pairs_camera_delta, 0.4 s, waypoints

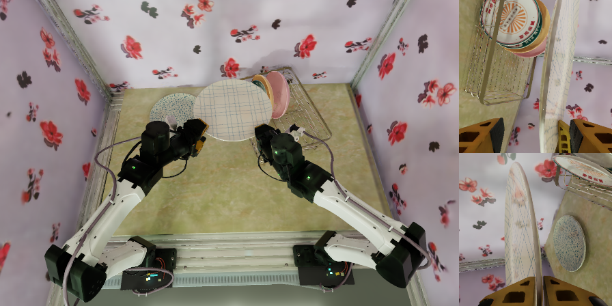R 90 -70 806, -34 -64 69, 23 65 72, 4. L -78 -61 799, 64 -43 63, 24 -67 -70, 49. Camera 982, -2 -47 -88

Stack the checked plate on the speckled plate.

R: grip=-4 | L: position x=+10 y=-8 z=+9 rotation rx=-0.1 ry=+0.3 rz=-0.3 grip=+1
